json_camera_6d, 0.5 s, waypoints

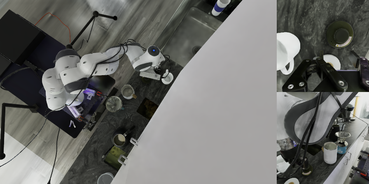R 89 -147 1289, 1 25 97, -97 -23 7, 62. Camera 1327, -1 -16 -99
{"arm": {"position": [0.089, -0.147, 1.289], "rotation": [-0.240, 0.940, -0.241, -0.971, -0.231, 0.066], "gripper": 0.062}}

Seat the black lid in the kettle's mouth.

{"arm": {"position": [0.066, -0.122, 1.269], "rotation": [-0.171, 0.944, -0.281, -0.985, -0.168, 0.036], "gripper": 0.063}}
